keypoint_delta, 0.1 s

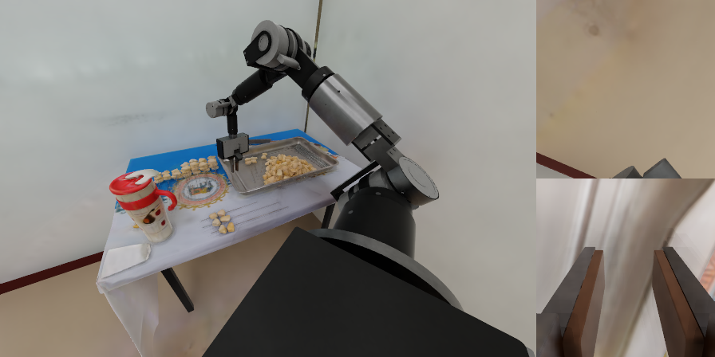R -162 484 748, -5 100 -5, -72 -7 -69, 18. L -589 252 -302, 3 100 0, 82 -2 -57, 74. Base. Head -55 36. Camera 556, 0 59 81, 100 0 0

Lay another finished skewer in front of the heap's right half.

R520519563513500500494501511 L500500500 E501500
